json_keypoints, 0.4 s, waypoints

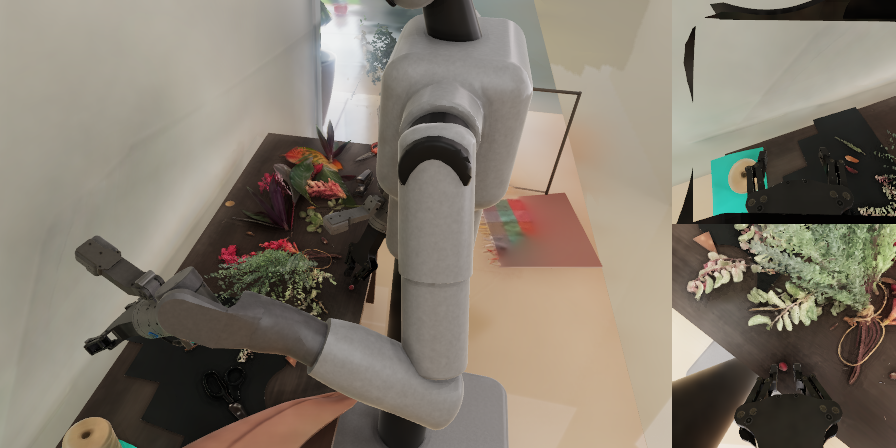R 153 -69 37, 35 32 -88, 67 -74 0, 22. L 461 322 231, 77 -22 -60, -27 -96 1, 72. Camera -2 744 848, 18 -76 -62, -97 -23 0
{"right": {"points": [110.6, -107.1, 142.9, 138.2, -53.4, 37.1, 166.9, -84.8, 37.2]}, "left": {"points": [369.3, 348.4, 303.0, 449.0, 277.7, 231.0, 473.6, 366.8, 230.0]}}

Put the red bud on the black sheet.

{"right": {"points": [112.8, -99.9, 119.8, 138.9, -45.8, 13.7, 168.3, -77.9, 13.5]}}
